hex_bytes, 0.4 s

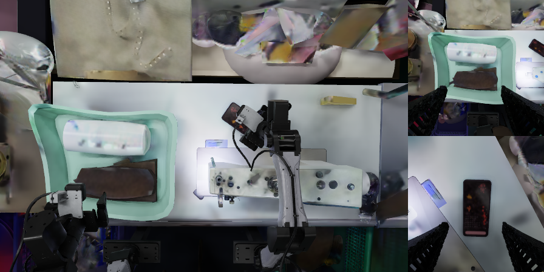R 169 1014 4, -26 95 16, 56 1 83, 93. L -303 782 -184, -2 87 49, 100 2 -1, 94. Camera 1098, 1 100 -3, 100 -1 0

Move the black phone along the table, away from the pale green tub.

7B87F192980F7F97F8001800800800800800800000
